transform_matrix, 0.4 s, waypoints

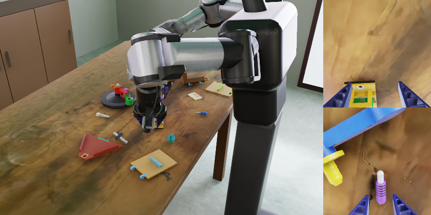R 413 -98 17, 0 0 -100, -96 -27 0, 28. L 316 183 47, 12 -22 -97, 91 42 2, 54. Camera -241 1130 788, 40 -76 -51, -88 -47 0
right matrix: 0.272 -0.962 0.004 0.413 -0.962 -0.272 0.001 -0.098 0.000 -0.004 -1.000 0.017; gripper: 0.028
left matrix: -0.402 0.908 0.122 0.316 0.881 0.419 -0.218 0.183 -0.249 0.020 -0.968 0.047; gripper: 0.054

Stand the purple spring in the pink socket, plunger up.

right matrix: 0.275 -0.961 0.016 0.413 -0.961 -0.275 0.004 -0.098 0.001 -0.017 -1.000 0.013; gripper: 0.000
left matrix: -0.401 0.908 0.121 0.316 0.881 0.419 -0.219 0.183 -0.249 0.019 -0.968 0.047; gripper: 0.053
